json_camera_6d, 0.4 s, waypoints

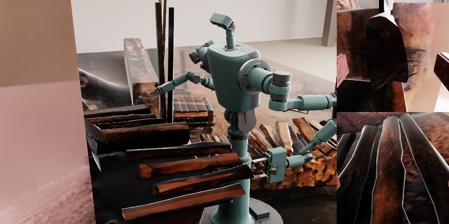R -109 -95 2293, -87 46 -17, -22 -5 97, 86. L 372 249 1669, -93 13 -34, 0 -94 -35, 69. Camera 823, 0 -94 -34
{"right": {"position": [-0.109, -0.095, 2.293], "rotation": [-0.442, -0.886, -0.141, -0.220, -0.046, 0.975], "gripper": 0.086}, "left": {"position": [0.372, 0.249, 1.669], "rotation": [0.366, 0.320, -0.874, -0.004, -0.938, -0.346], "gripper": 0.069}}

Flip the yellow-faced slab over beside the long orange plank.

{"right": {"position": [-0.109, -0.095, 2.293], "rotation": [-0.443, -0.885, -0.140, -0.218, -0.045, 0.975], "gripper": 0.086}, "left": {"position": [0.333, 0.254, 1.656], "rotation": [0.366, 0.319, -0.874, -0.002, -0.939, -0.343], "gripper": 0.063}}
